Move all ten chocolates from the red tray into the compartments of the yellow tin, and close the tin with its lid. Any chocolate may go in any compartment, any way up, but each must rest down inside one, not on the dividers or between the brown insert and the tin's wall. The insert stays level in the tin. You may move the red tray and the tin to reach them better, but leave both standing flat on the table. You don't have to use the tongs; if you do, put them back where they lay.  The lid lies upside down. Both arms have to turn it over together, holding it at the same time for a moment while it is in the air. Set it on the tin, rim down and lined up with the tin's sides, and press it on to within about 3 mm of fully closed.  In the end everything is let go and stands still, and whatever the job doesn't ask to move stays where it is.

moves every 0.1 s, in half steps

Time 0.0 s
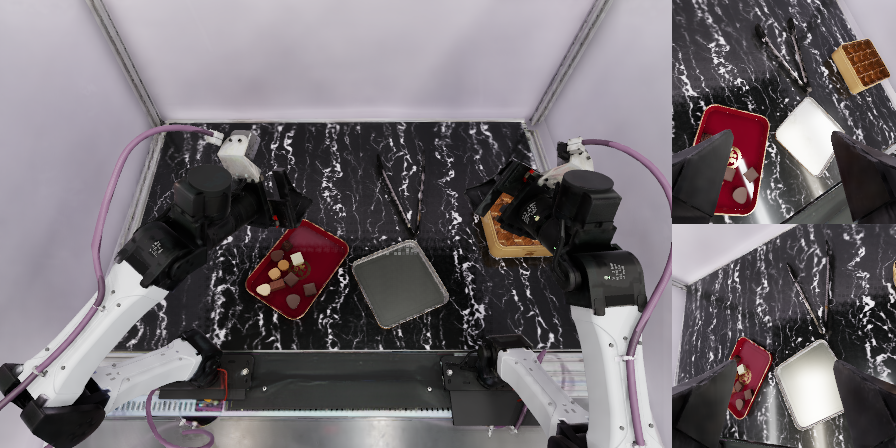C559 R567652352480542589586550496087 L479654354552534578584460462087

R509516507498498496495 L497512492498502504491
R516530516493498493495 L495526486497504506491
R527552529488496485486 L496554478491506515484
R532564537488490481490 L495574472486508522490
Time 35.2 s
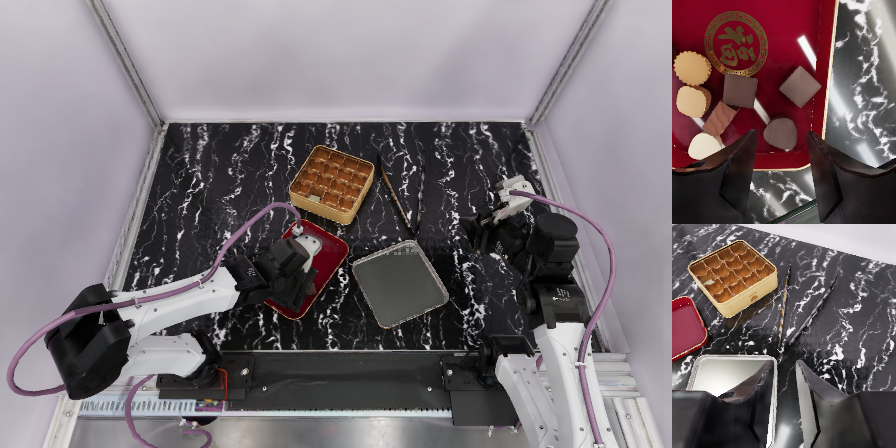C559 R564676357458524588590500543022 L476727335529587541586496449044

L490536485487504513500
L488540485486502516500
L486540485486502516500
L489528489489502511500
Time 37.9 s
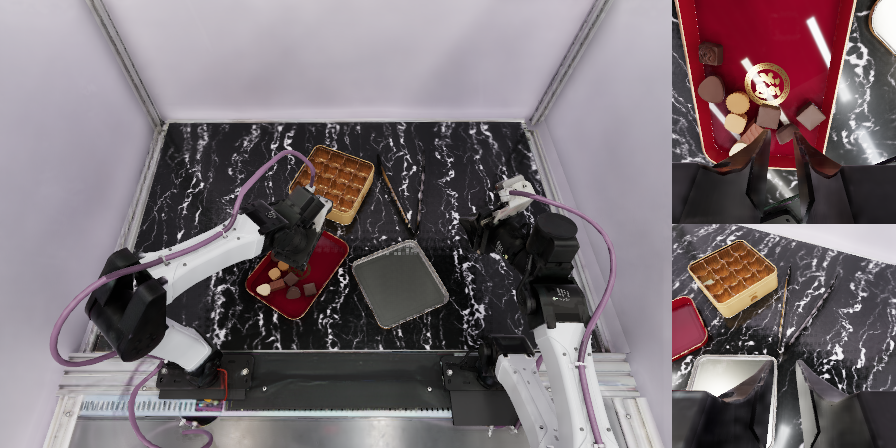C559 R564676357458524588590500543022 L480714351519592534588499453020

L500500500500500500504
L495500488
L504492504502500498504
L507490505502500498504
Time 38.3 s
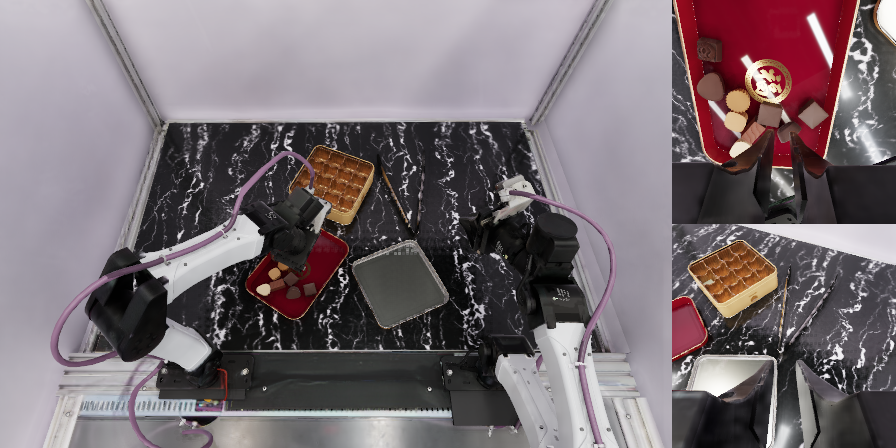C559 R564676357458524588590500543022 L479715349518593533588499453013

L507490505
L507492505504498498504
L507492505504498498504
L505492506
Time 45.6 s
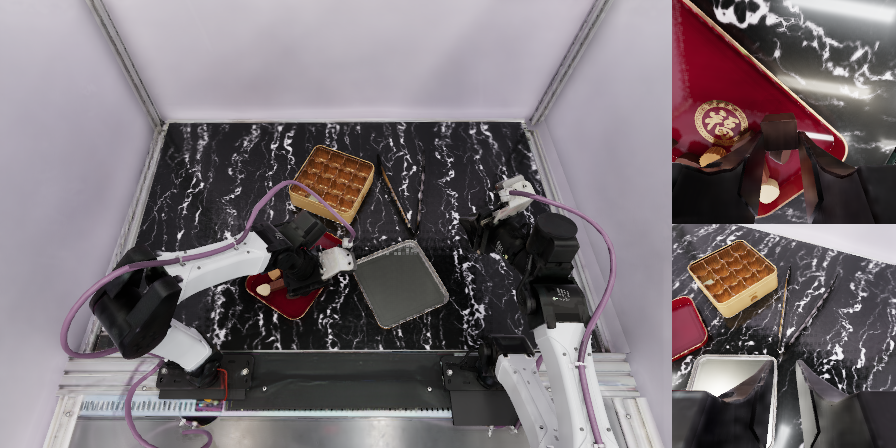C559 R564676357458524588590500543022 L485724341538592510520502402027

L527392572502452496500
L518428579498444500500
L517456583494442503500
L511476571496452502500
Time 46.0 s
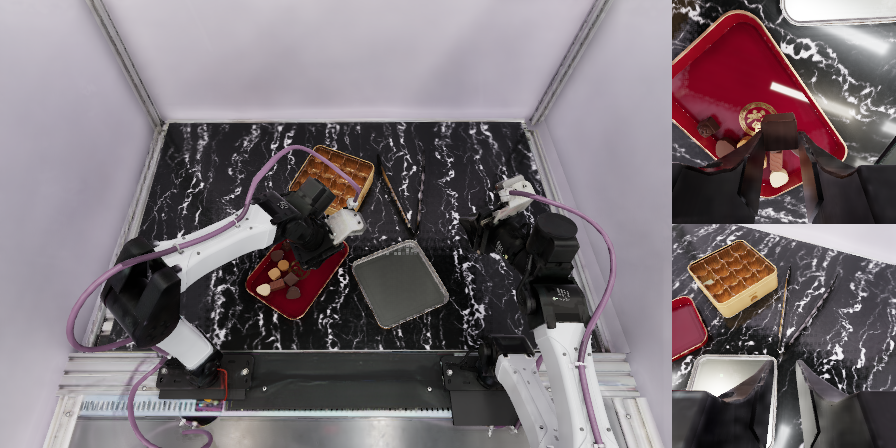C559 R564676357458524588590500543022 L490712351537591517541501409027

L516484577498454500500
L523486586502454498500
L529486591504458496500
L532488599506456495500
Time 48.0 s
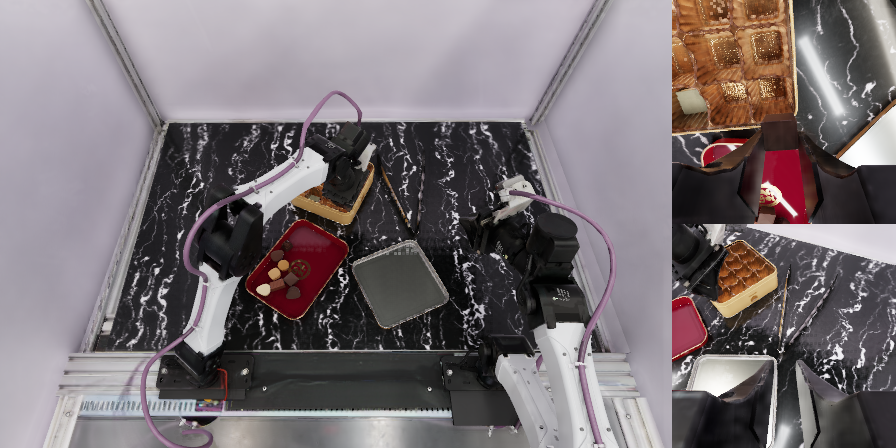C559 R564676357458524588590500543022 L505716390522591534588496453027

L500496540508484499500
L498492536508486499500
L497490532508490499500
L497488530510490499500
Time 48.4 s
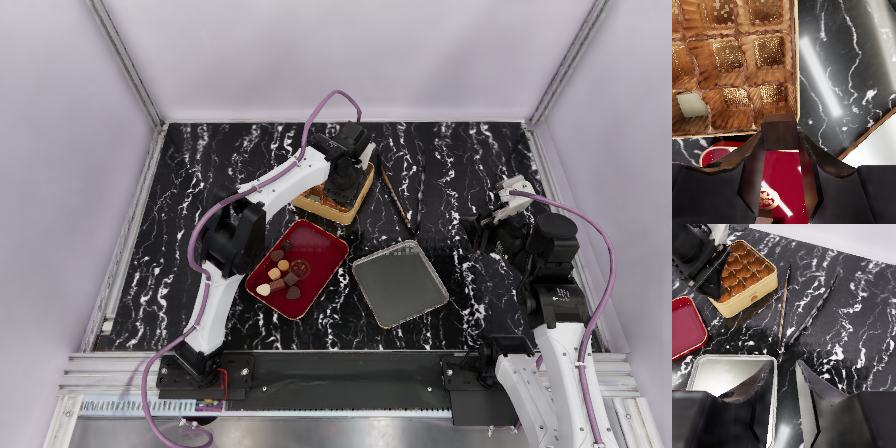C559 R564676357458524588590500543022 L505716392521592534589496455027

L497490530510492499500
L499490528510492499500
L499490526508492497500
L502492522508494497500
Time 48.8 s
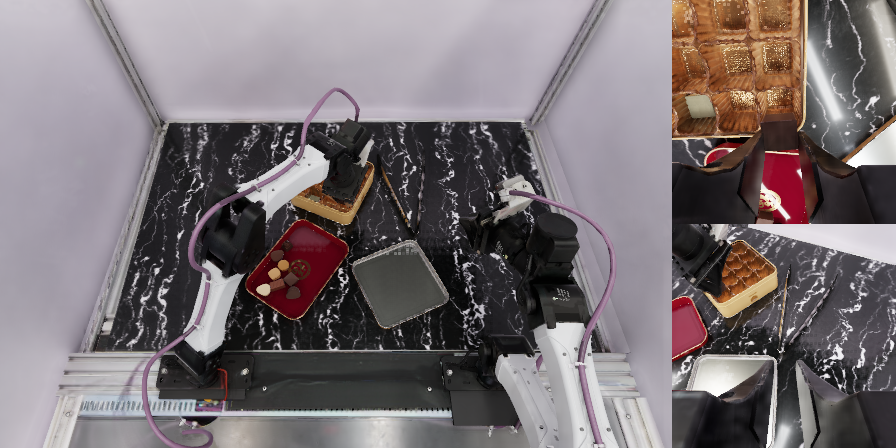C559 R564676357458524588590500543022 L505715394520591537591498458027

L504496516506498497500
L505498510
L506500503
L504498502
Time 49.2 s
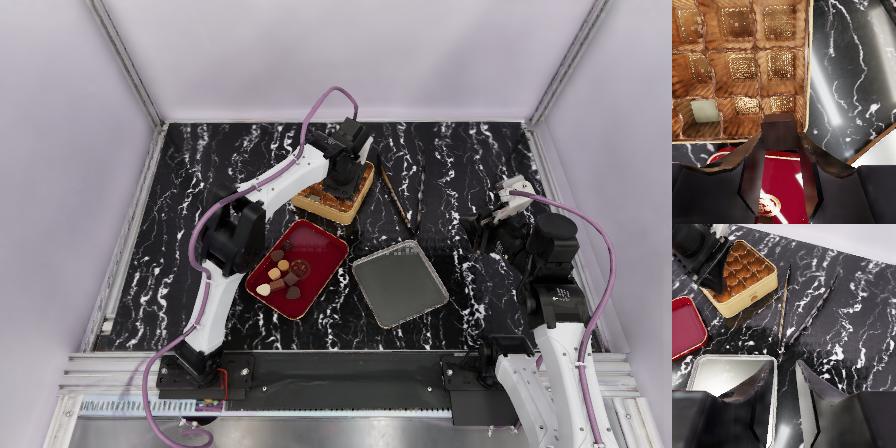C559 R564676357458524588590500543022 L505715395520590539591498459027

hold
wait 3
L499510494496502502500
L499522492494502505500
L499532490492502505500
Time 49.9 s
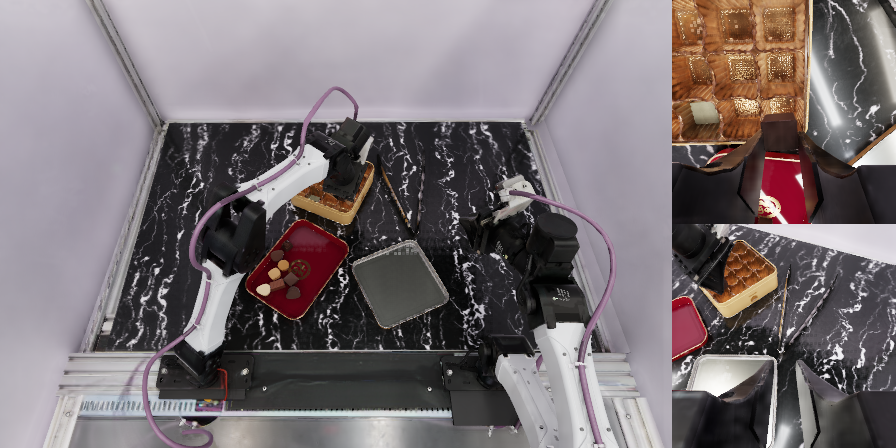C559 R564676357458524588590500543022 L505716395520590539591498459027

L499540490491502507500
L499542490491502507500
L497542490491502507500
L497528490492500505500
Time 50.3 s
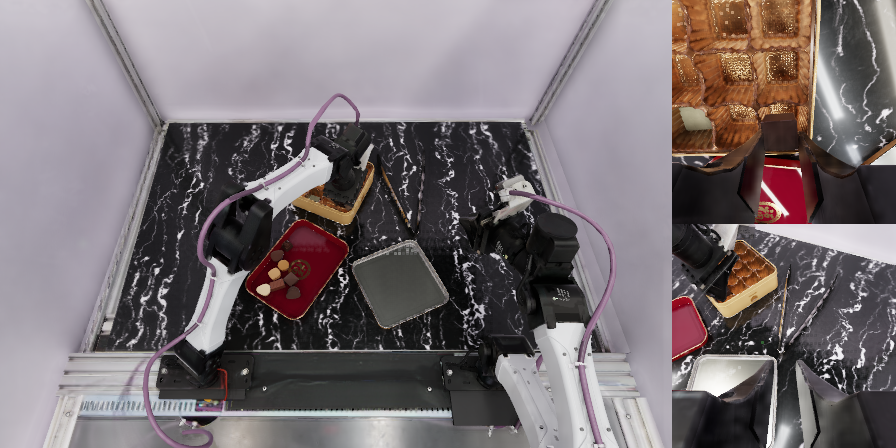C559 R564676357458524588590500543022 L505722395517592535591499459027

L499514492
L499510492
L499510492
L499510492
L497510490
L497510492496502502514
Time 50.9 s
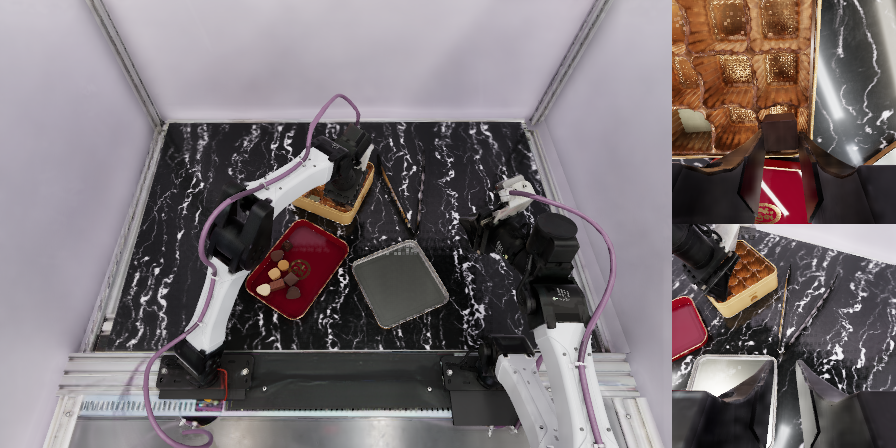C559 R564676357458524588590500543022 L505722395517592535591499459028

L497508492496502502506
L497508492
L497508492496502502495
L497506492
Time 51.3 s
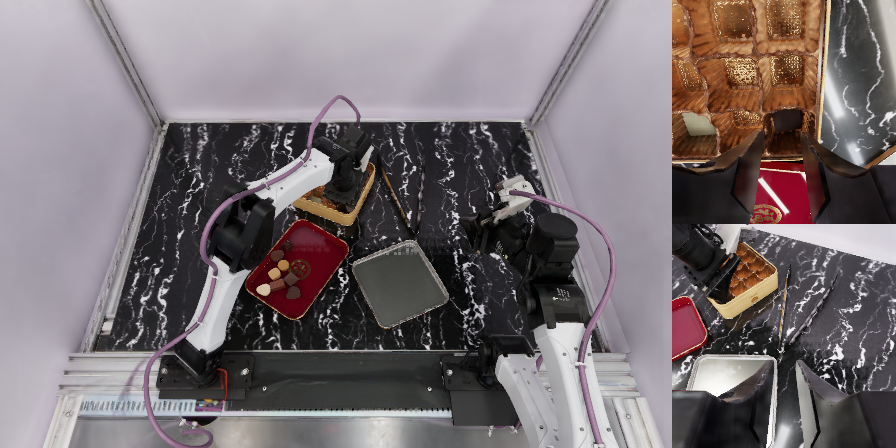C559 R564676357458524588590500543022 L505723395516592535591499459033

L497500494
L497496494
L498476496
L500456498502500498500
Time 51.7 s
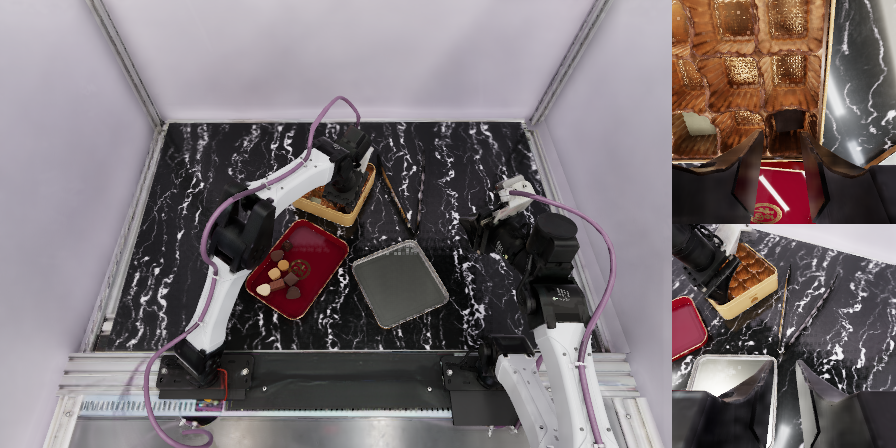C559 R564676357458524588590500543022 L504723394515593533591500459033

L491410489508502495500
L484370482515504490500
L464386459517508490500
L452406447519510488500
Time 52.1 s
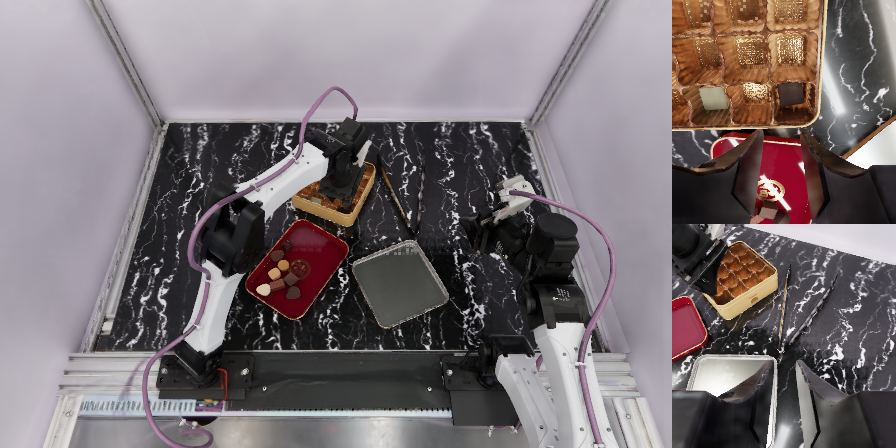C559 R564676357458524588590500543022 L501713390517592535591500458033

L443452433515512492500
L448488439513514493500
L453506449513514493500
L455506452515514490500
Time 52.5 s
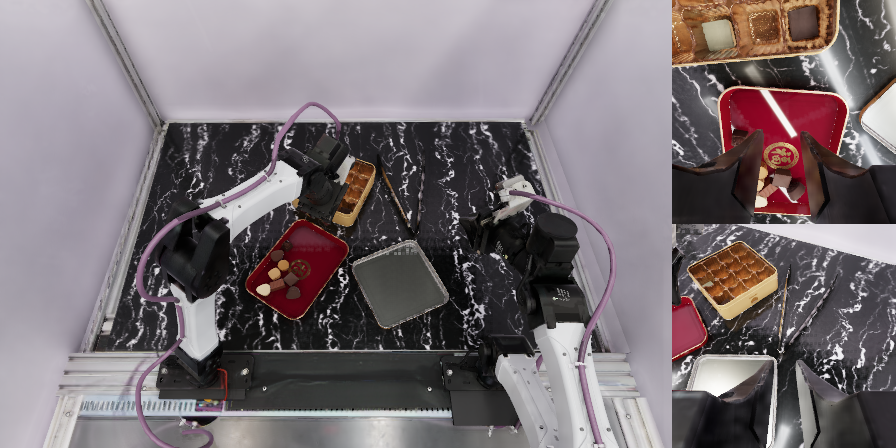C559 R564676357458524588590500543022 L490713377517592534588501453033

L455492456519512488500
L456486458521512488500
L458486458521512488500
L455492454519514488500
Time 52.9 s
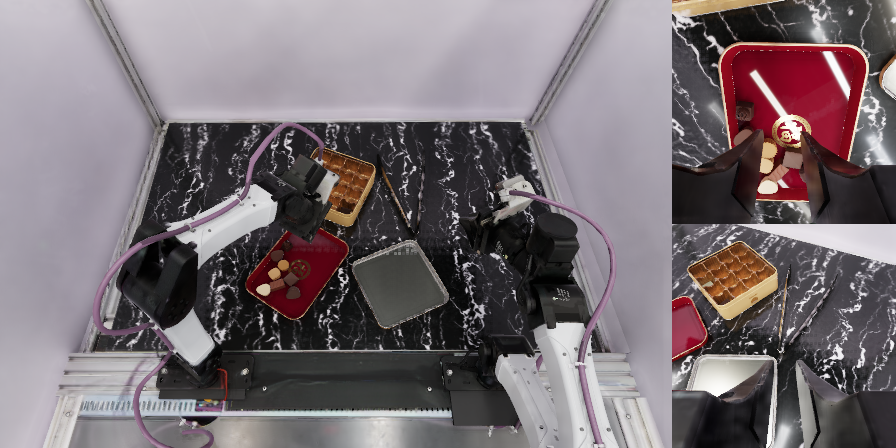C559 R564676357458524588590500543022 L481713367521590537586502448033

L453500451517514490500
L453502451515514490500
L455506450515514490500
L455510450515514490500
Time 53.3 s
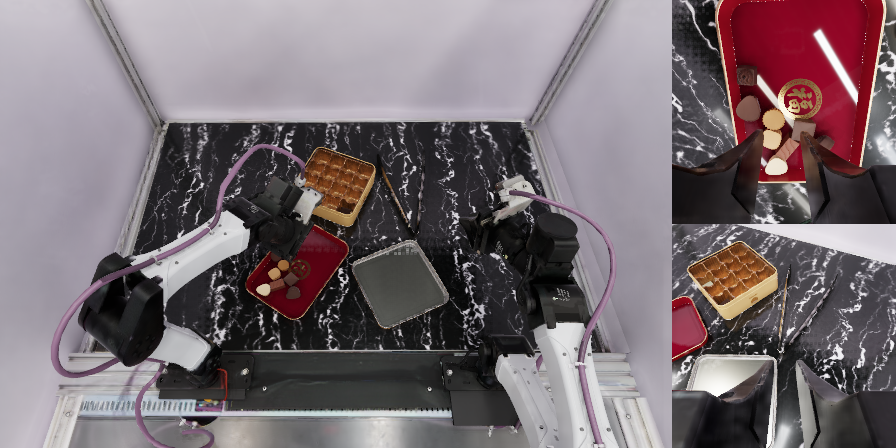C559 R564676357458524588590500543022 L472715357524589539583502444033

L454516448515514490500
L459522454513514493510
L468526465513514493510
L477528474511514493508
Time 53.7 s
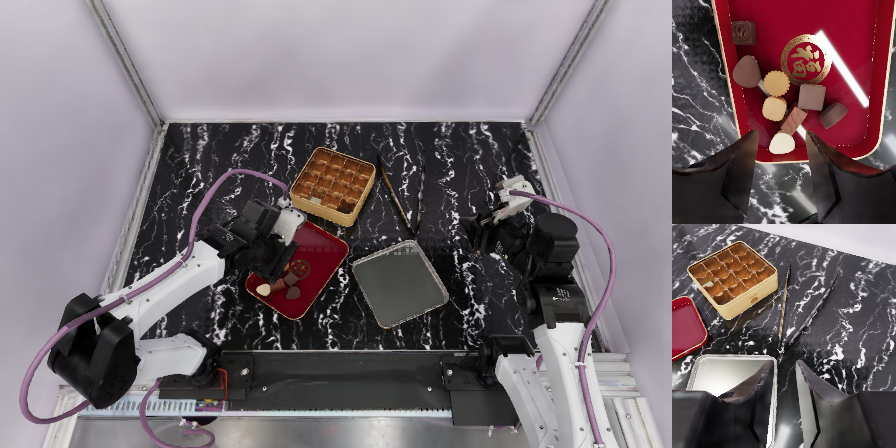C559 R564676357458524588590500543022 L464718348527587541580503440042

L484526480511512493500
L491518487511510493500
L495514492511508493500
L498512498509506493500
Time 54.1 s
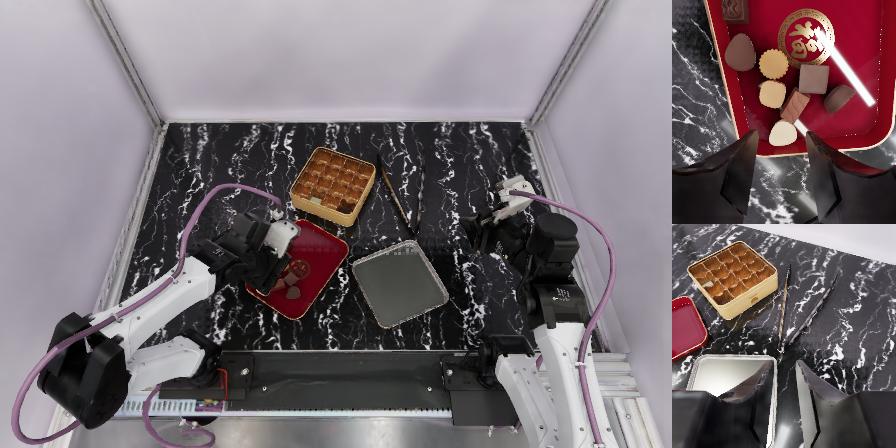C559 R564676357458524588590500543022 L461722344529586542578504437042

L498516498507506493500
L498516498507506493500
L498516498507506493500
L502510500507504493500
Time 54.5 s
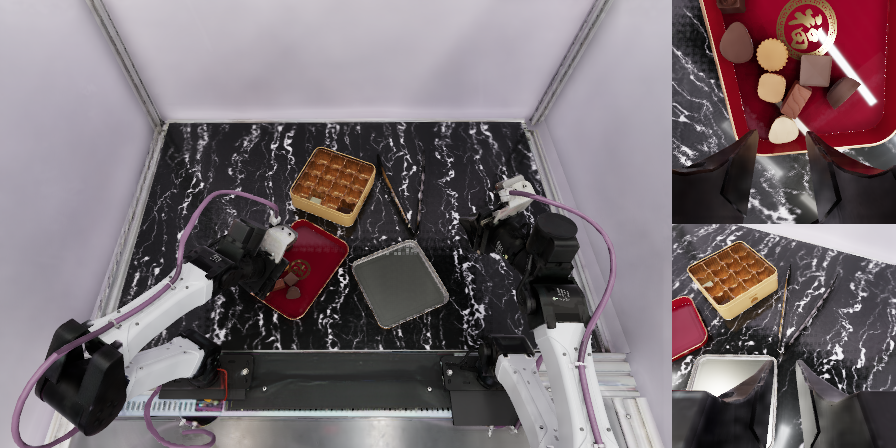C559 R564676357458524588590500543022 L459724343530586541577504436042

L504508504508504495500
L504508504506504495500
L504508504504504496500
L504508504504502496500
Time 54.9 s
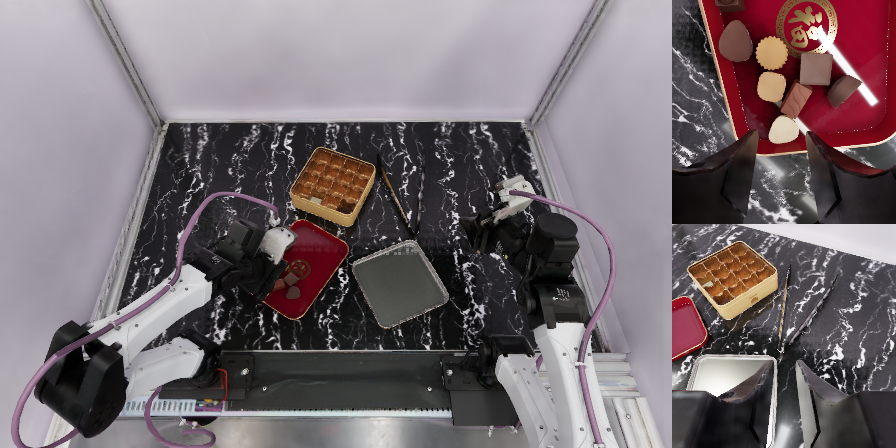C559 R564676357458524588590500543022 L459724342531586542576504436042

L506508503504502496500
L504508504504502496500
L504508504504502496500
L504508504504502496500
L504506504
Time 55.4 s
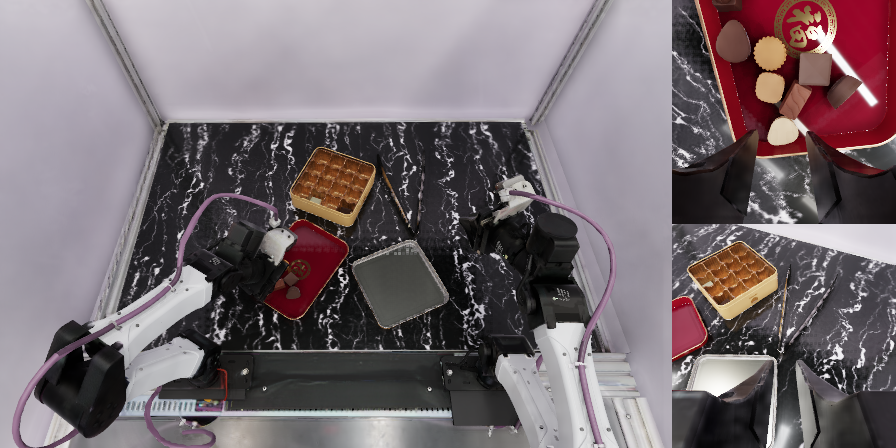C559 R564676357458524588590500543022 L459725342531585542576504435042

L505500506
L505496506
L502498504
hold
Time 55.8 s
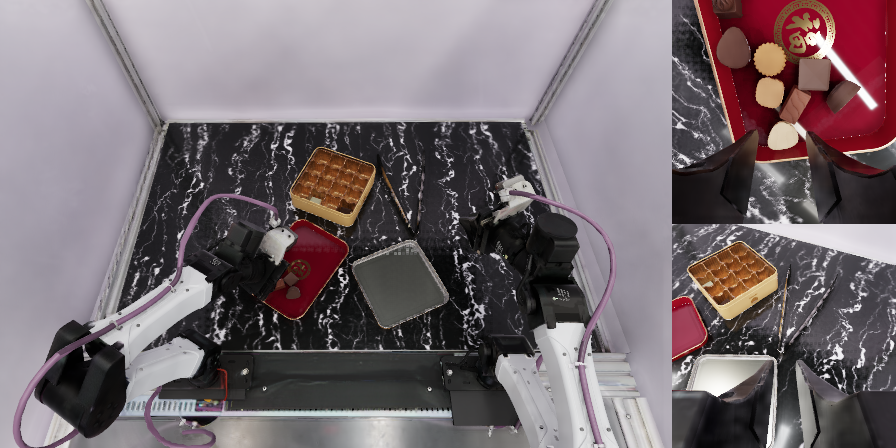C559 R564676357458524588590500543022 L460725343533584543576504435042

hold
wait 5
L492498497502496500500
L485496495506494497500
L483510490498494500500
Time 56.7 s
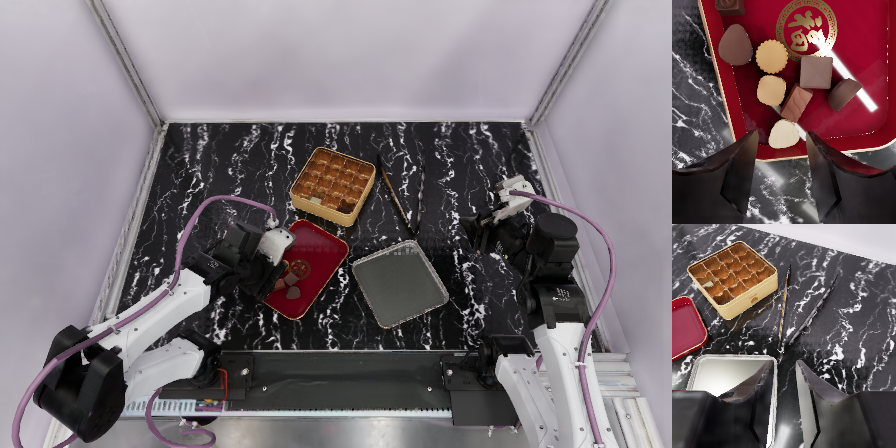C559 R564676357458524588590500543022 L459725343533583544577504436042

L485526488490496505500
L488538485481498510500
L490544481477500512500
L490540481479500510500
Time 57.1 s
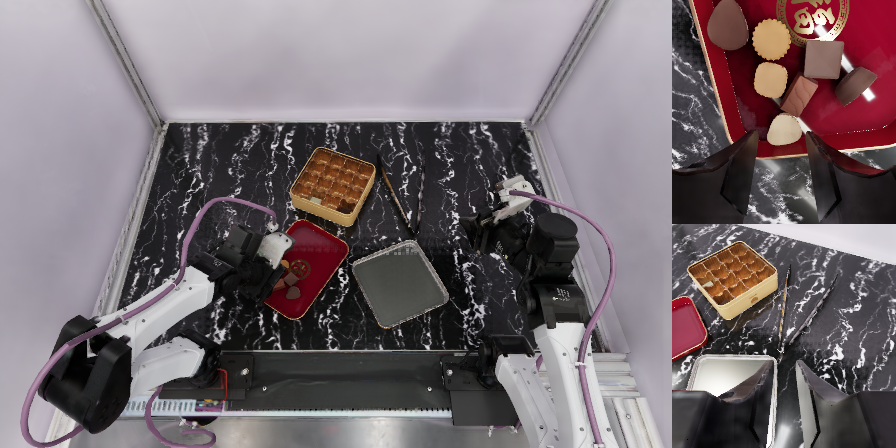C559 R564676357458524588590500543022 L457730341529588538577502436042

L490536481481500510500
L495524486487500507500
L497514492492500505500
L499504494
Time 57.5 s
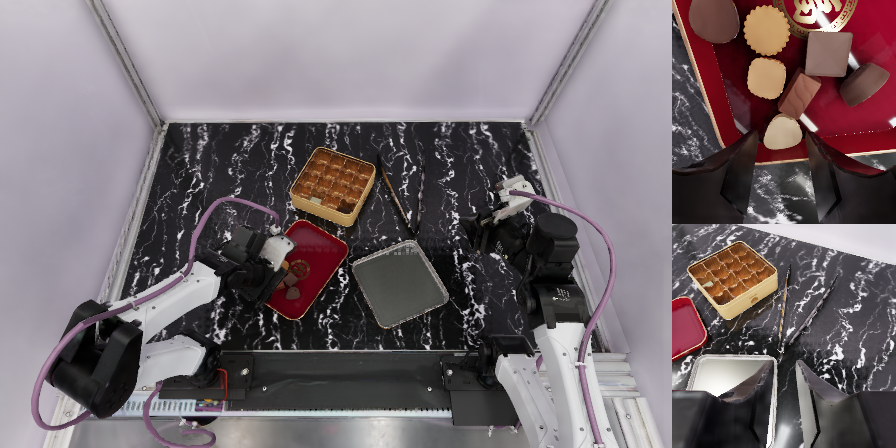C559 R564676357458524588590500543022 L457733340526591533577501436042

L499502494
L499502494
L497504494
L497504494496500502494
L497504494496500502494
L497502494496500502488
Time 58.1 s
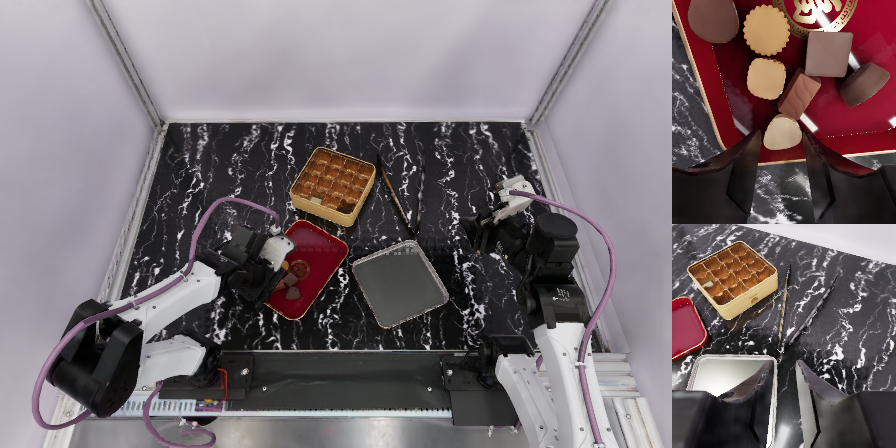C559 R564676357458524588590500543022 L457734340526591533577501436036

L498502496498500502488
L498500496498500502488
L498500496498500500488
L498500496498500500494
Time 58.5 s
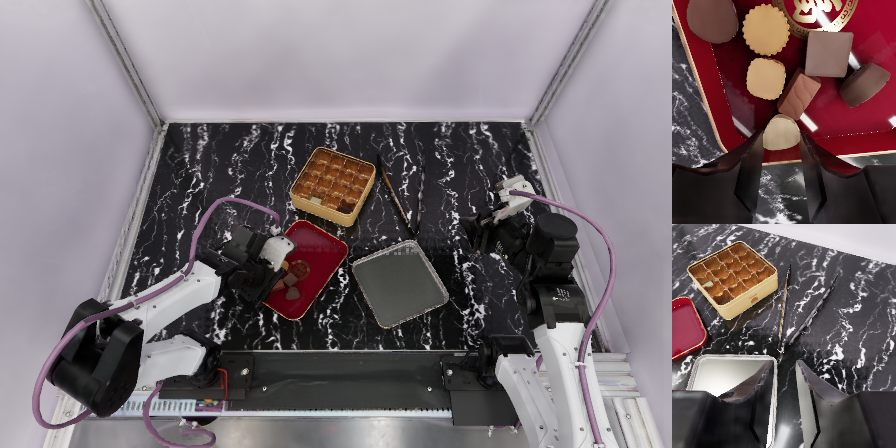C559 R564676357458524588590500543022 L457734339526591533577501436030

L498500496498500502494
L500480498500500500494
L500458498500500500504
L503424512500496500500
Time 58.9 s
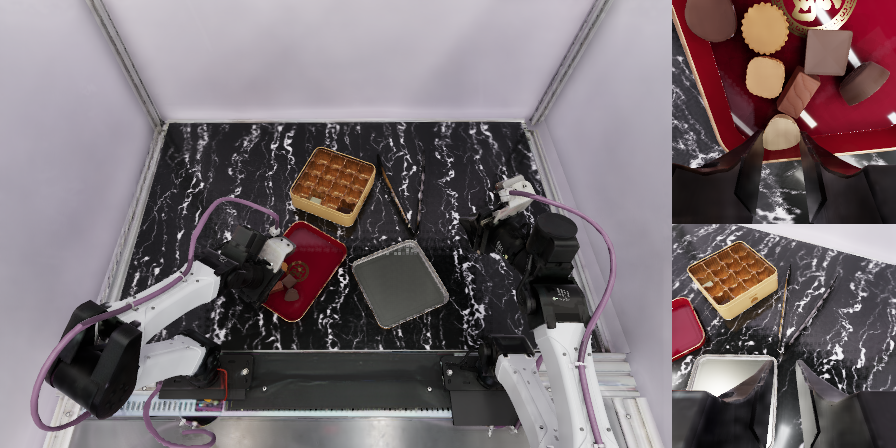C559 R564676357458524588590500543022 L456732338525592530577500436030

L509392533502494500500
L521376570506490497500
L525380590506486497500
L524420594502484498500
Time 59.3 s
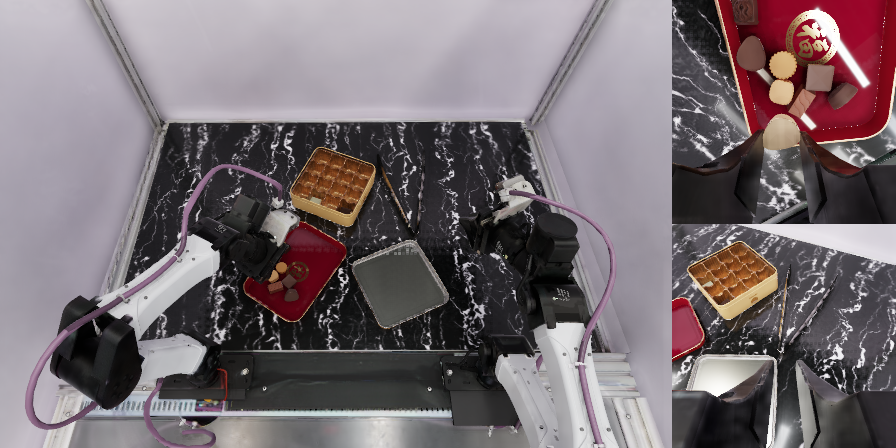C559 R564676357458524588590500543022 L460716347525591532578500438030

L520452592502482498500
L520470592504484498500
L515474569506486497500
L520472580510488495500
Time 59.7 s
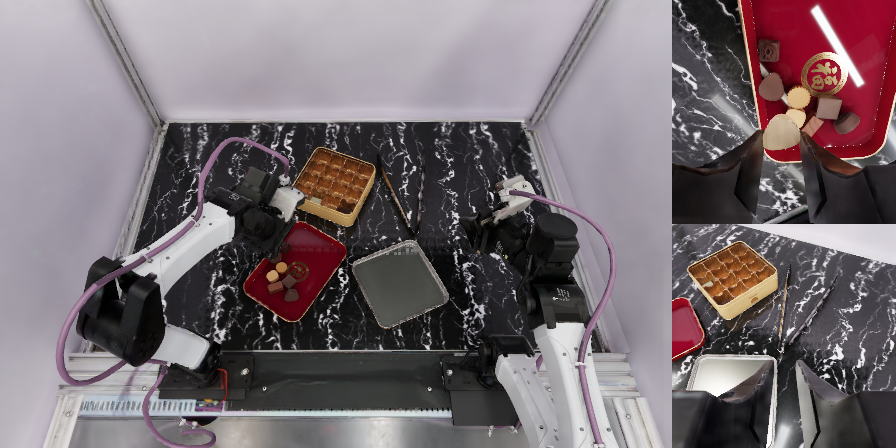C559 R564676357458524588590500543022 L463714357523593530581499442030

L521474590512486495500
L525476610512484495500
L519478590512486495500
L522478592514486495500
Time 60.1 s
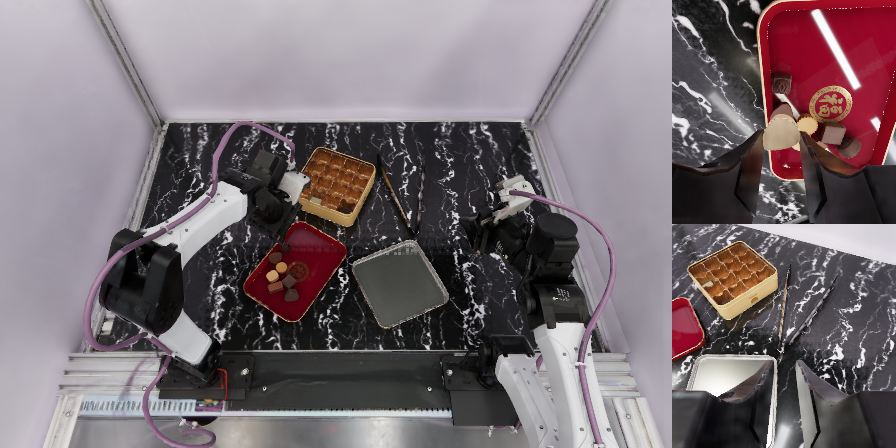C559 R564676357458524588590500543022 L466714367521593529584498445030

L524474598516486494500
L528472618517486494500
L520476596516486494500
L518478595516486494500
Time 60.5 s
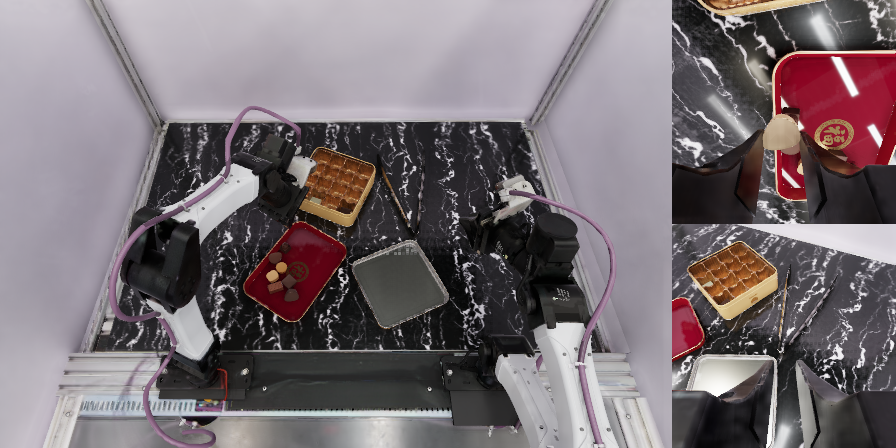C559 R564676357458524588590500543022 L469715378520593531585498448030

L520476598516486494500
L526474618516484494500
L518478593514486497500
L512484579512486497500
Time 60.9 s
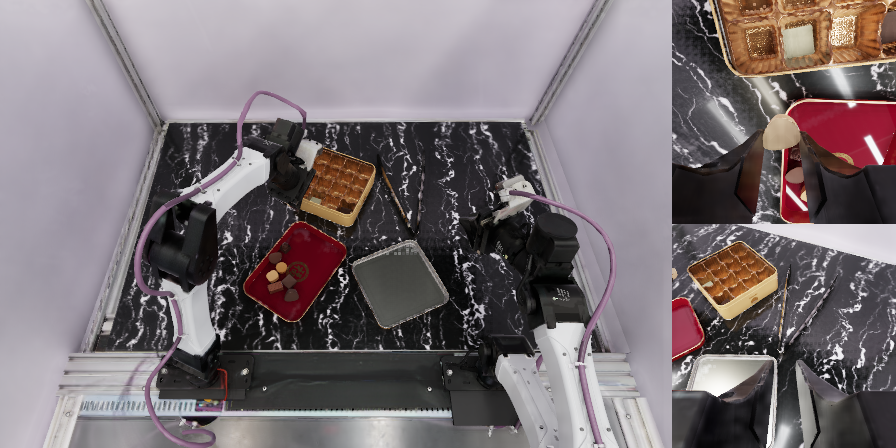C559 R564676357458524588590500543022 L473715390520592534587499451030

L507486570510488497500
L512484577512488497500
L510484575512488497500
L504486562510488497500
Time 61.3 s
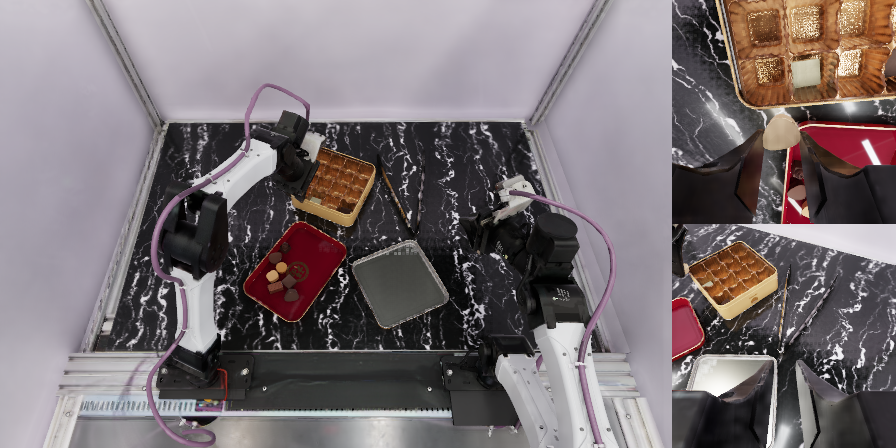C559 R564676357458524588590500543022 L476716398520592535589499454030

L501482548510490497500
L501482544510490497500
L500482542510490499500
L503484544510490497500
